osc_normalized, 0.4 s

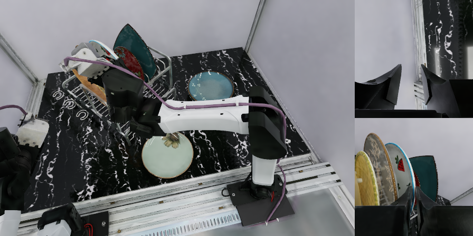R 345 80 356, 98 14 13, 5 -84 53, 5. L 186 412 200, 72 43 -54, -7 -74 -67, 36. Camera -120 2 716, 56 -11 -82, -20 -98 0

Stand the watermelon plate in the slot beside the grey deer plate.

[0.027, -0.031, -0.024, 0.033, 0.048, -0.017, 1.00, 0.000, 0.000, 0.000, 0.000, 0.000, 0.000, 0.18]
